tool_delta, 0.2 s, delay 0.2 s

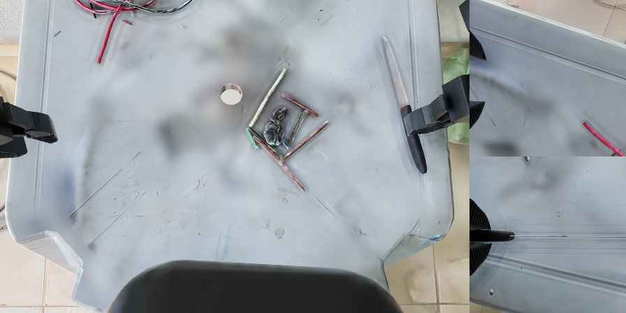R 300 818 220, -37 93 -7, 91 38 18, 14. L -257 743 176, 29 95 10, 90 -31 29, 42. Camera 851, 2 98 20, 100 -2 0

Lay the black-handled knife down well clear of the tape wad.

R500507500534500501486 L500500500500500500501
